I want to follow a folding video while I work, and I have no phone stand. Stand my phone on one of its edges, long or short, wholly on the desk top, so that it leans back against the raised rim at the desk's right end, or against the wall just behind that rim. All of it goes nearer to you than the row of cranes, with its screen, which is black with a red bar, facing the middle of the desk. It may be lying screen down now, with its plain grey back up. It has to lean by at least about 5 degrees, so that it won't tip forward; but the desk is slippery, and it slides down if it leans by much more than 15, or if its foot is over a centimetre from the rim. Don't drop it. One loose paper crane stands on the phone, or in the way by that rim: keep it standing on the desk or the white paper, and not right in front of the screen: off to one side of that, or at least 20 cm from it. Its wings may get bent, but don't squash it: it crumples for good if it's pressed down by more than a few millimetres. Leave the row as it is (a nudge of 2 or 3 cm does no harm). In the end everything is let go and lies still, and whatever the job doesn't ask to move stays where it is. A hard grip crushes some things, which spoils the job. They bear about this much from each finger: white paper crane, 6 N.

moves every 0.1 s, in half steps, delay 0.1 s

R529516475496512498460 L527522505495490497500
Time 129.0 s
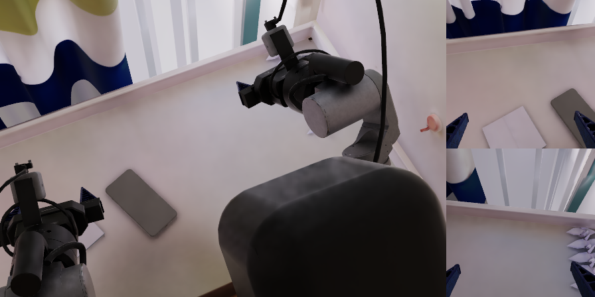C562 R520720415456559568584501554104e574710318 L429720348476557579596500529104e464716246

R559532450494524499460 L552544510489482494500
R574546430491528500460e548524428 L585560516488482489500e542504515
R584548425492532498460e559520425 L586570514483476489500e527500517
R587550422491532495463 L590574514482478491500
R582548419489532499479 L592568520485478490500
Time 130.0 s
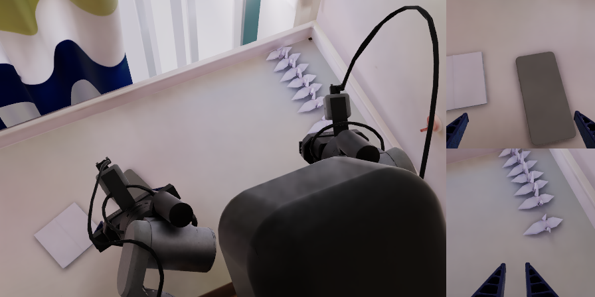C562 R551737390488568573599503514021e587715290 L456743353461574555580498560104e470716259

R536520467496514498500e514496465 L533528506495490497500e506494526
R511510483e515496490 L521512502e480494516
R536518467496514500500 L522524505494490499500
R536522467496516500500e514494465 L530524507493490496500e505492532
R511512483e514496487 L517510502e480492521
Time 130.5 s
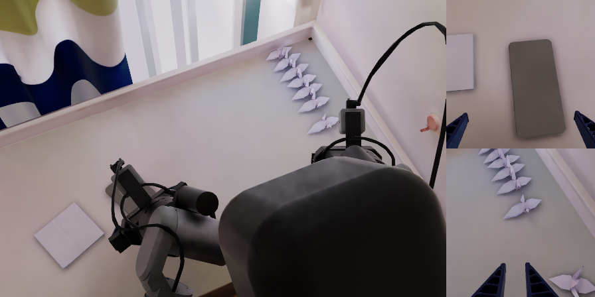C562 R559742382497570571600502502021e589714283 L464750354459577548575498567104e470714265

R536520467496514498500 L524522506494490499500
R538520468496514500500e514492465 L528524506494492499500e506490531
R548530453494518499500e527484458 L527518505494496499500
R567536438494526499500 L514518503496492500500
R558536443492522498500 L517512502
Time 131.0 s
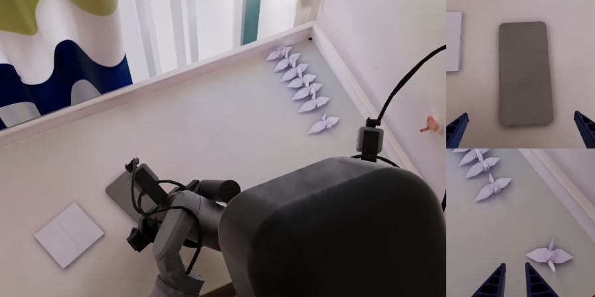C562 R569747374508572569599501487021e594712275 L469755355458580542570500572104e470712271

R538522463494514499500e533482481 L504502502e472490519
R516508483498506499500e534488500 Le468490517
R506502494 L495496504
hold
hold
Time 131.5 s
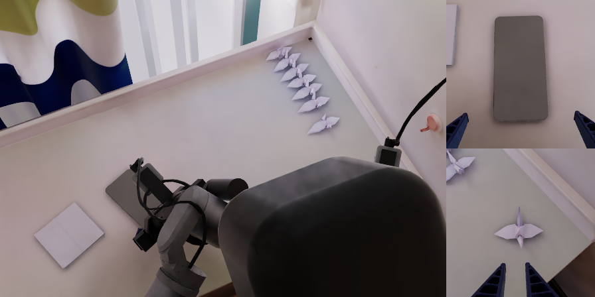C562 R576751367515574565598500478021e598709270 L471755356458581541569500572104e468711274

hold
hold
hold
hold
hold
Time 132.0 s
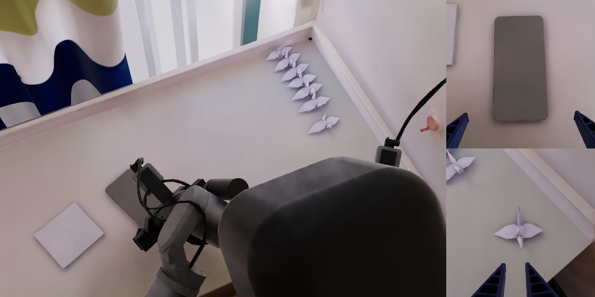C562 R576751367515574565598500478021e599709270 L471755356458581541569500572104e468711274

hold
R504528509500502500500
R511554517500504500500
R516562525e530498532
R516556534500504500500e536500547
R508544532
R504534522
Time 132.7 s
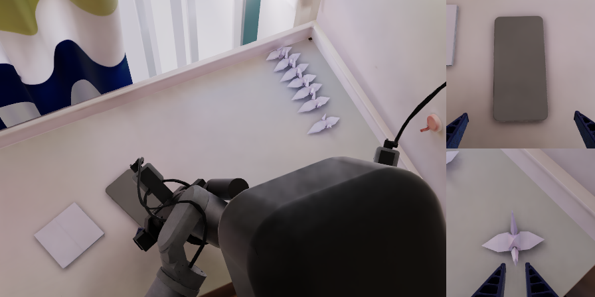C562 R579763373516574566597500475021e603709275 L471755356458581541569500572104e468711274

R505520516
R505510512e519496524
R502504505e518496521
hold
R498502499497500501487
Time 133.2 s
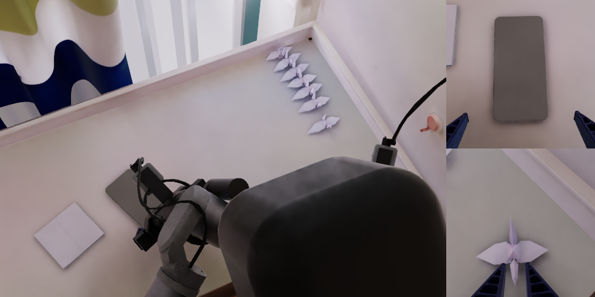C562 R580767376516574566597500475021e605709279 L471755356458581541569500572104e468711274

R500502500497500501487
R500500504500500500494
hold
hold
hold
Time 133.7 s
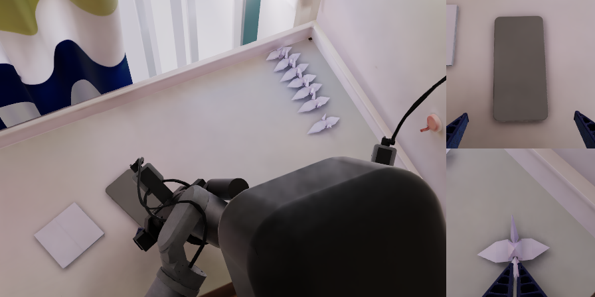C562 R580767376516574565597500475006e605709280 L471755356458581541569500572104e468711274

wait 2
R499482497
R498464499
R498462504
R500470504
R499484502
R499492502
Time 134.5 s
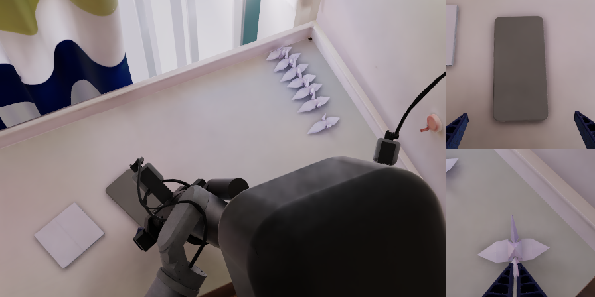C562 R580761376516575564597500475006e606708281 L471755356458581541569500572104e468711274

hold
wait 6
R474500497500482500500
R449500498500466500500
R431502493500456500500
R425502492500452500500
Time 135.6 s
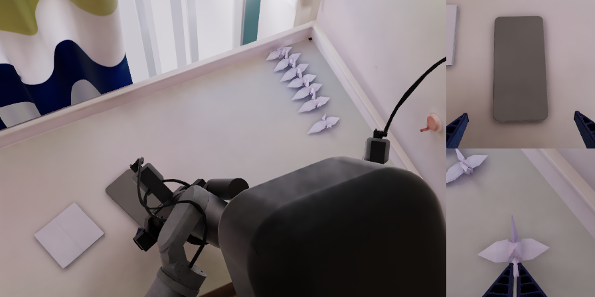C562 R573760376505574567600500492006e609707282 L471755356458581541569500572104e468711274

R425502496500454500500
R426502506500456500500
R429502530500462500500
R432502550500470500500
R433498566500476500500
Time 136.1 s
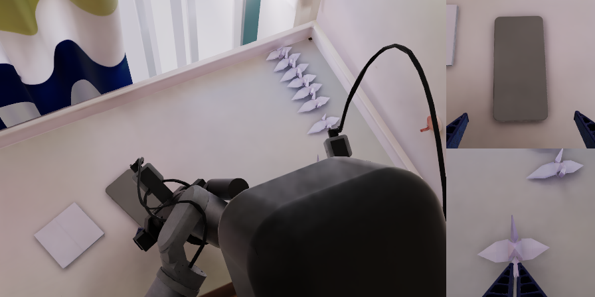C562 R553760379479575563595500531006e615704293 L471755356458581541569500572104e468711274

R434500572500478500500
R434500576503478499500e460504579
R435502574501480498500e455500576
R434502572500480500500
R435500574500478500500
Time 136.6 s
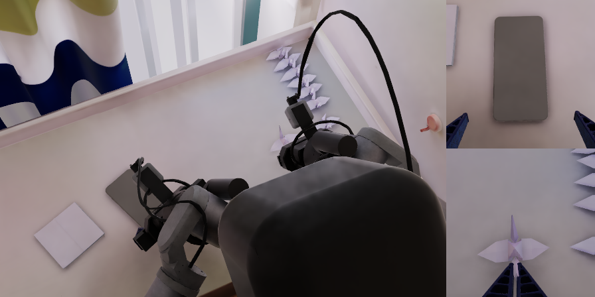C562 R535760398466574558586500551006e606704315 L471755356458581541569500572104e468711274

R440502574500480500500
R437500575500480500500
R439504572500480500500
R439504572501482498500
R455516555499486497500
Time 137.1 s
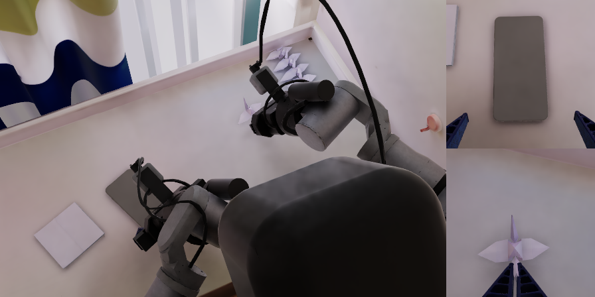C562 R518760416455574550574500567006e593698334 L471755356458581541569500572104e468711274

R468522539500490500500
R488532518
R497532505
R499524497
R499514497
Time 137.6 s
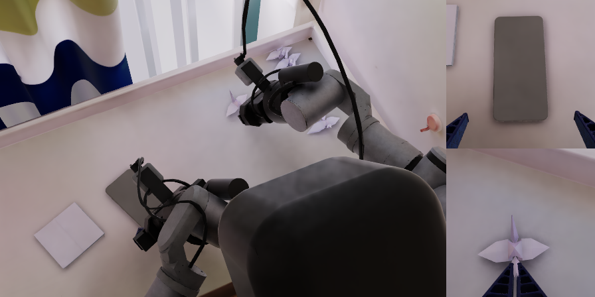C562 R513766423452574547570500572006e583695340 L471755356458581541569500572104e468711274

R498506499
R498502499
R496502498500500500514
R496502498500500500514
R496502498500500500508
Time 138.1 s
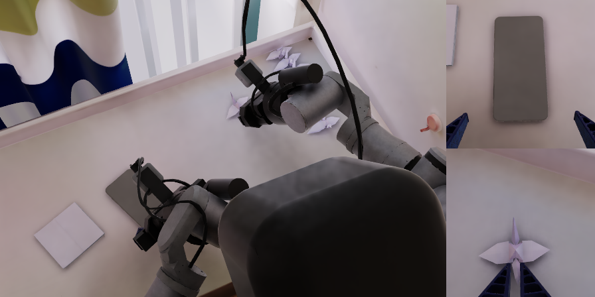C562 R513766423452574547570500572014e583695340 L471755356458581541569500572104e468711274

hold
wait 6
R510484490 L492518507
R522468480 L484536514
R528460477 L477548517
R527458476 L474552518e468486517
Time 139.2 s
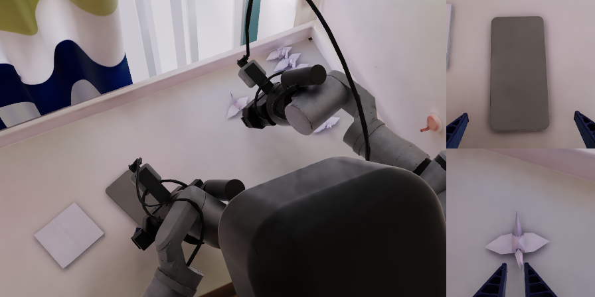C562 R515763420452574547570500572018e587695339 L469760358458581541569500572104e467710274

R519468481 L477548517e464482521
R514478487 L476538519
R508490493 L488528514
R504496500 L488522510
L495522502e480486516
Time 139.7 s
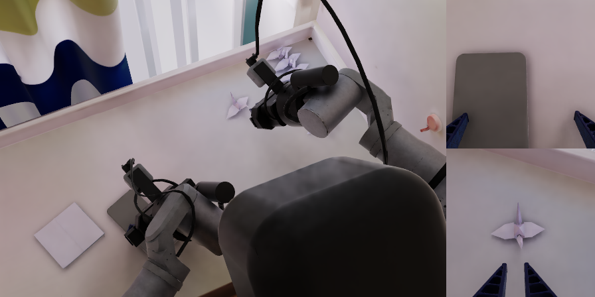C562 R518757417452574547570500572018e594695337 L464769363457580542569500572104e462708278

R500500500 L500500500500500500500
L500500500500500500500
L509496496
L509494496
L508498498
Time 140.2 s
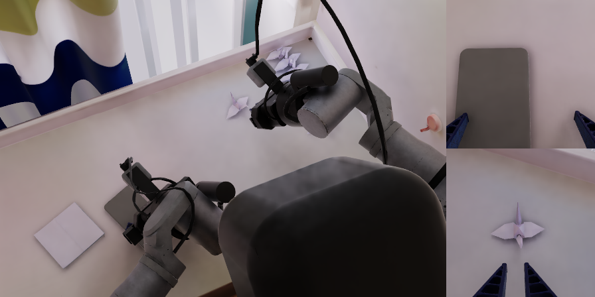C562 R518757417452574547570500572018e594695337 L463768363457580542569499573104e459706280

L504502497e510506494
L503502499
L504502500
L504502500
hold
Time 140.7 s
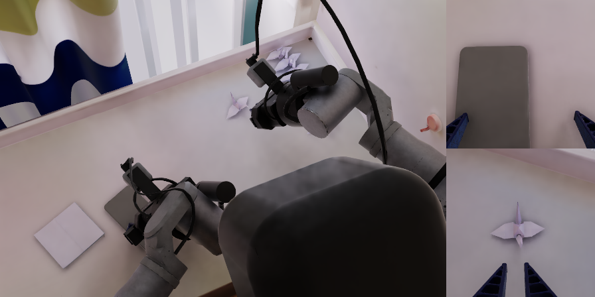C562 R518757417452574547570500572018e594695337 L464768363457580542569499573104e460707279

hold
hold
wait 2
L504496480
L509494462
L511496449498500499500
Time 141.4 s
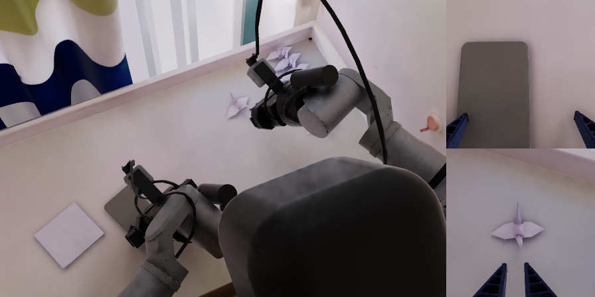C562 R518757417452574547570500572018e594695337 L465768360457580542569499572104e460708277

L513494446496502498500e475504475
L505504462e474498486
L499510481
L493518496
L490522506
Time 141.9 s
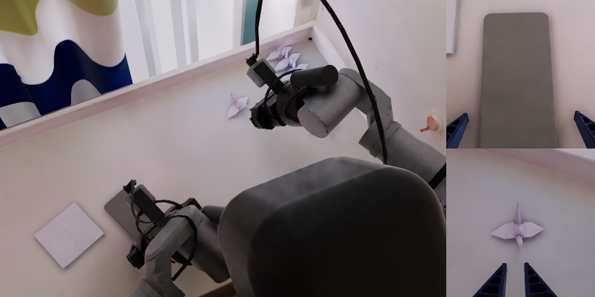C562 R518757417452574547570500572018e594695337 L466769351458581541570499572104e456709272

L486518504
L491510504e485490510
L495506502500498500460e487490511
L496506498497500501460
L502506496498502499460
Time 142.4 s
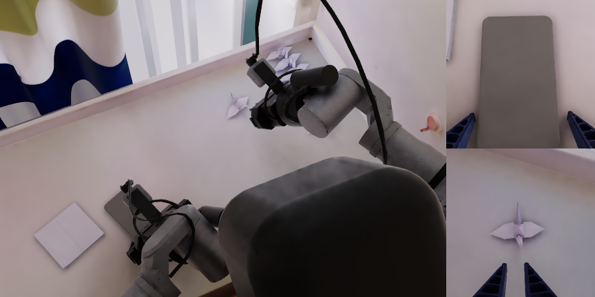C562 R518757417452574547570500572018e594695337 L464771353457580541569499573083e454708274

L505504496498502499460
L503504495498500499460
L503504495498500499460
L503504495
L503504495
L503504495
L503504495
L502504496
L500502496
L500502496
L499504497
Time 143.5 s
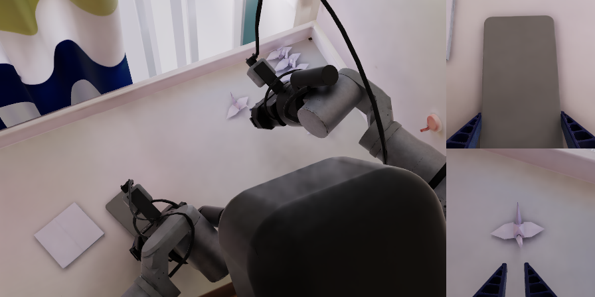C562 R518757417452574547570500572019e594695337 L464771353458581541569499572075e454708274

hold
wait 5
R500500500500500500515 L499480497
R500500500500500500515 L499458497
R491498491504496500508 L492442507503506499490
R483496484510492503500 L486436513503510499490
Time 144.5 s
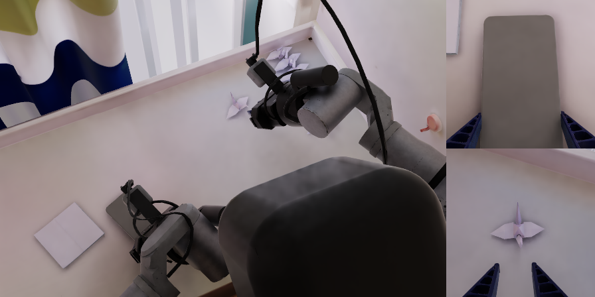C562 R518756417452574547569499572032e594696336 L465768351459582540570500571075e452707273

R462494461520482504500 L474446511499520497490
R447494442529474504500 L469458511497532494490
R433492426533470506500 L457464509497536494490
R434490424535470507500 L458468507498540492490
R431490422536468508500 L456468506497538494490
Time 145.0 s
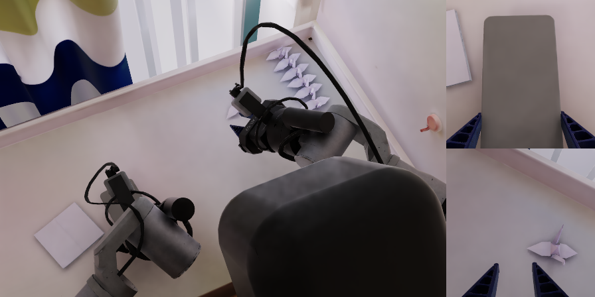C562 R506754405439559553555483582033e598701327 L459759350476587543587500549075e439701269

R434492424537468506500 L456468506497538494490
R434492424536468505500 L457468509497540494490
R432492423535468507500 L451466510497538494490
R433492426536468508500 L453468511497538494490
R436496425536470505500 L451468510496538495490
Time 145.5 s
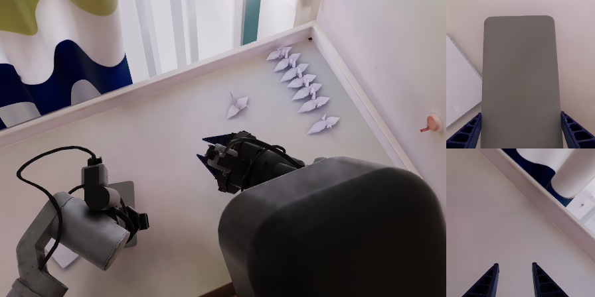C562 R488749386420534549532455583033e598707316 L450754348501592540599494513075e423690263

R438496426536470505500 L452470508496538495490
R436494425536470505500 L451470510497536494490
R437498428536470505500 L450470509495536493490
R434492428537468506500 L450470509494538494490
R436494429538470505500 L451470508496538495490
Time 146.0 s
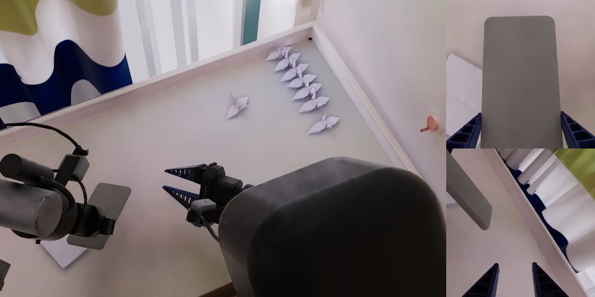C562 R471746367407514533514429569033e592711312 L441750346522593528596485475075e417680265

R434492428536470505500 L452472506494536494490
R438492430534470505500 L453474507494534494490
R441494437536472505500 L460474506494534494490
R457496454525480504500 L470480505495524497490
R472500471515486501500 L480484507496514498490
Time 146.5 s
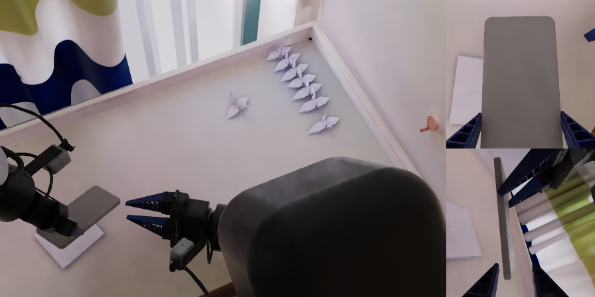C562 R455743349401501510503411545033e581712314 L430745345535593511580476445075e418674276

R487502486509492500500 L490490506500506500490
R494502494 L495492509
L496494507
L496494507
L496494507
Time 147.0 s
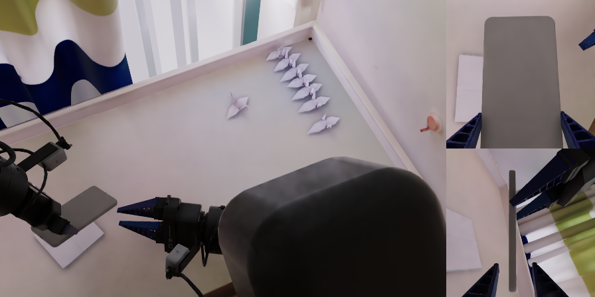C562 R452743347400501506502408540033e578712315 L429744345536593508578475442075e420672279

L496494507
L497494505
L497496505
L498498504
hold
hold
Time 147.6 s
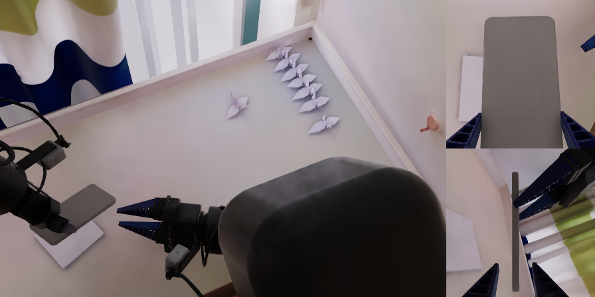C562 R452743347400501505502408540033e577711315 L429743346536593509578476442075e420672279

hold
R478500499
R455498499
R445496500
R448502504
R460502506
R472500505498500499500
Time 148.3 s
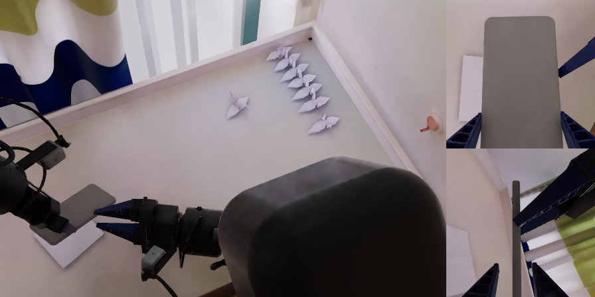C562 R441743346400500505502408540033e567711316 L429743346536593509578476442075e420672279

R485502508
R489500503
R496500503498502499467
R500498504499502502467
R501498503499500502481
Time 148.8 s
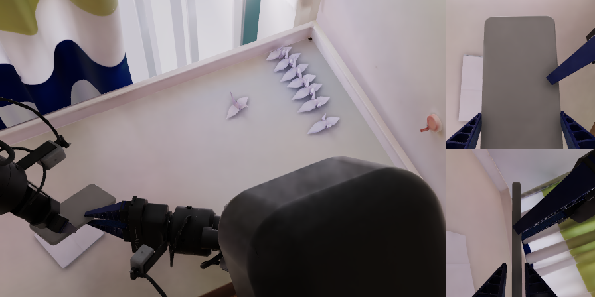C562 R437743346400501505501408540014e562710316 L429743346536593509578476442075e420672279

R503502504498500499492e502498508
R501502503498500499492
R501502503500502500492
hold
hold
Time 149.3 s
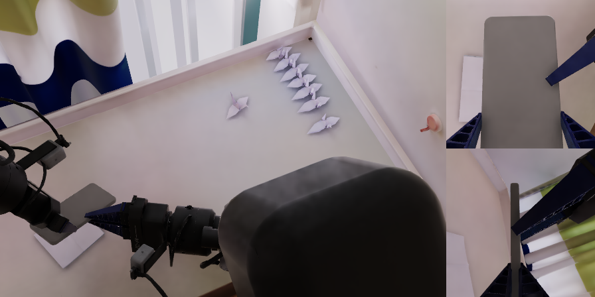C562 R437743346400501505501408540009e562710316 L429743346536593509578476442075e420672279

hold
hold
L500500500500500500530
L500500500500500500530
L500500500500500500524
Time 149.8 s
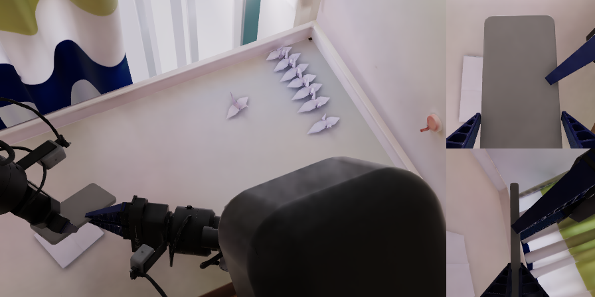C562 R437744347400501505501409541009e562710316 L429743346536593509578476442088e420672279

R499496497 L500500500500500500506
R499496497
R499496497
hold
L488470496
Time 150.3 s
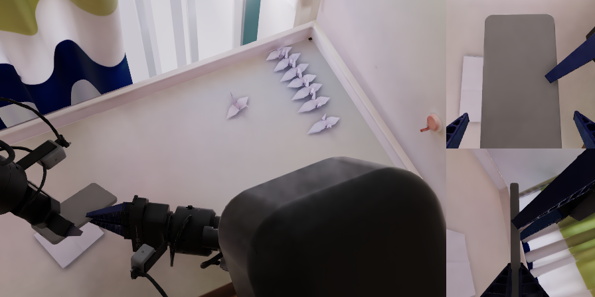C562 R437744347400501505501409540009e563710316 L429743346536593509578476442103e419672279

L476440494
R537498511492512498492 L468422496
R576498523481526497492 L471422496
R605498529474536497492 L477442497
R611490530473538499492 L482462499
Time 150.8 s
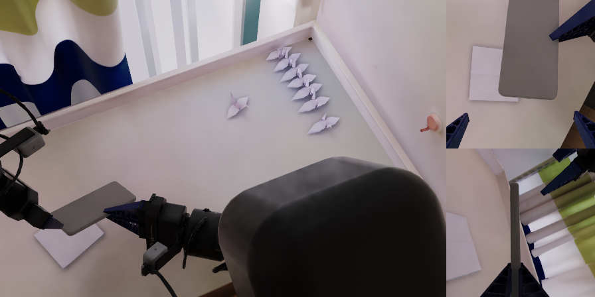C562 R448744350402504518505413548009e573713310 L423728344536593509578476442103e417665279

R616490533474540497492 L492486498e493474501
R618492534472542497492 L496494500e494476499
R616492533472540497492 L493502496
R618492534474540497492
R618490534474542497492
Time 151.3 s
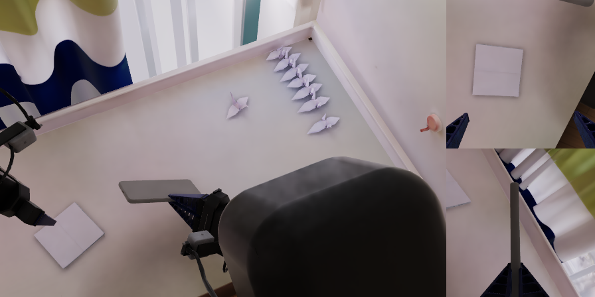C562 R479743358415517550523426564009e591714285 L422724344536593509577475442103e415661278

R618494534472542497492
R618494534474540497492
R618494534474540497492 Le497484501
R618494534472542497492 Le497482501
R618492534475542496492 L496502498
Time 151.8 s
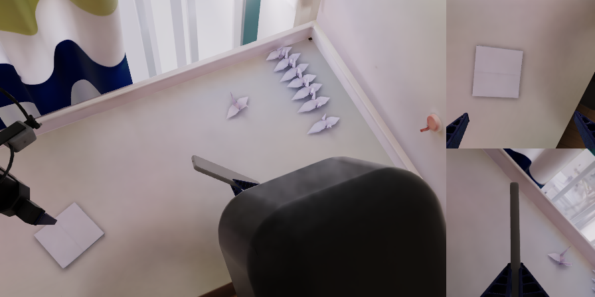C562 R509743367439535571545442568009e593709265 L422724344536593509578476442103e415660278

R621494533475540496492e507496495
R621494533473540495492e522504519
R617490536476540494492
R614488536477540497492
R615490535477540497492e515518560
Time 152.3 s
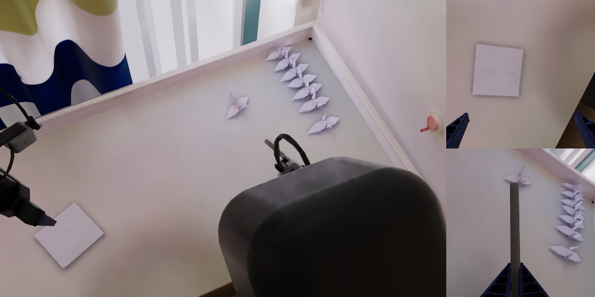C562 R541743374470557576567456560009e592709265 L422725344536593509578476442103e415659278

R617488536477540497492e530518584
R613490538478536495492 Le499486502
R612494537478536495492 Le499484502
R594512532484528496492e538496565 L496500498
R577528530492518498492e555484541
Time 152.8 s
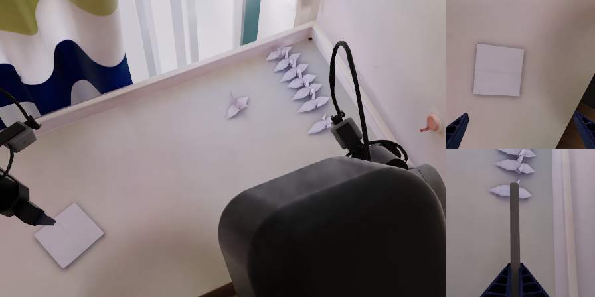C562 R570743382496574567584466543009e595713282 L421724344536593509578476442103e415657278

R561544521495508497492
R551550518
R537542511
R528528506e527488501
R514514503e523490503
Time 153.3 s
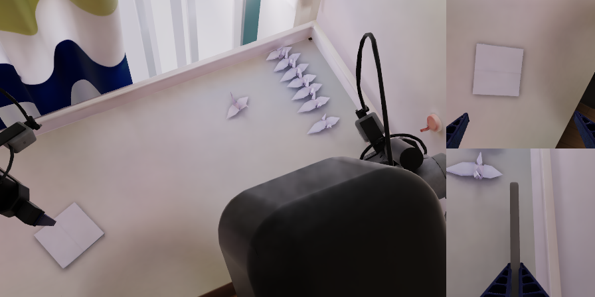C562 R582752388500576565586467539009e604710285 L422725344536593509578476442103e414657278

R507508499
hold
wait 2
R512506504
R521512507
R525516509
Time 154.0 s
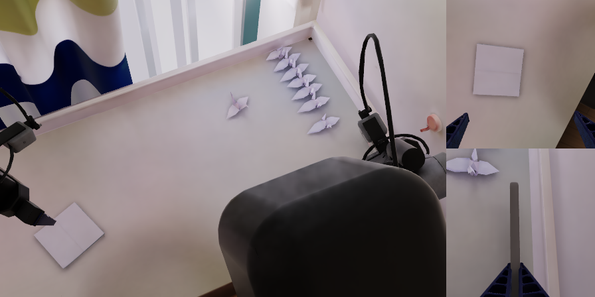C562 R584754388500576565586467539009e607709286 L422724344536593509578476442103e414657278

R521516507
R514512503
R509508500
R504504500
R505504498
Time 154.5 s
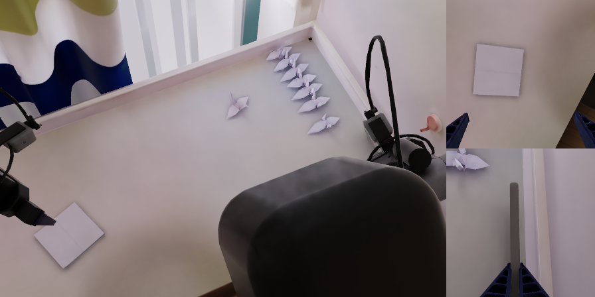C562 R587756390500576565586466539009e608708286 L422724344536593509578476442103e414657278

R509500500502500492514
R514498503505500487505
R512496502507500483500
R512494502508500481500
R510496503508500481500
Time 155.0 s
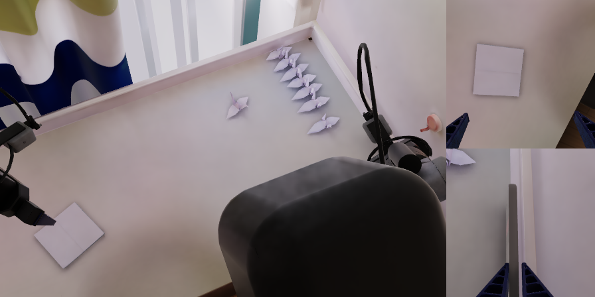C562 R590755391509572569582455537014e607709285 L422724344536593509578476442103e414657278

R512498504508500481500e500500500
R511502501507500483500e504498500
R511502501504500484500
R509504500503500486500
R508502502504500488500
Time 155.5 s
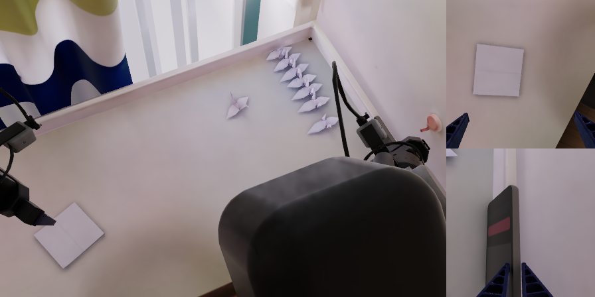C562 R594754392520565573573440533014e606709284 L422724344536593509578476442103e414657278

R506502501505500491500
R506502501505502491500
R505504498502502492500e506498506
R504506497e511496508
R502502501
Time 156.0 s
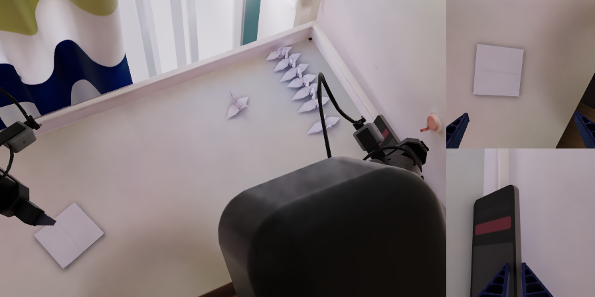C562 R595754393525560576569434530014e605709284 L422724344536593509578476442103e414657278

hold
hold
hold
R500500500501500498521
R500500500500500500521
R500502500500500500511
